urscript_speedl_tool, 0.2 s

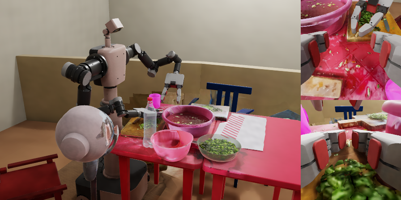R 102 799 1913, 69 25 68, 70 1 -71, 21. L 151 737 1998, -21 57 -79, -96 2 27, 105. Camera 844, 0 34 94, 100 0 0

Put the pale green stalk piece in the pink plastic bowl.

speedl(in_tool([0.004, 0.002, 0.002, 0.00, 0.02, 0.00]), a=5) # right
rq_move(226) # right
speedl(in_tool([0.000, 0.000, 0.000, 0.00, 0.00, 0.00]), a=5) # left
rq_move(0) # left
